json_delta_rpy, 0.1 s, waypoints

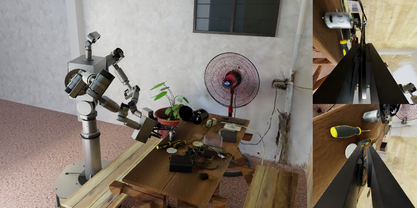R 462 -325 118, 63 54 -56, 43 36 83, 5. L 434 -114 95, 67 -74 0, 0 0 100, 6. Camera 617 -1835 875, -10 93 -34, 99 11 0

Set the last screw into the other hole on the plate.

{"right": {"position": {"x": 0.8, "y": 21.7, "z": 11.6}, "rotation": {"roll": 6.1, "pitch": -7.8, "yaw": 0.8}, "grip": 0.04}, "left": {"position": {"x": 0.9, "y": 0.5, "z": 0.0}, "rotation": {"roll": 0.1, "pitch": 0.0, "yaw": -0.4}, "grip": 0.01}}
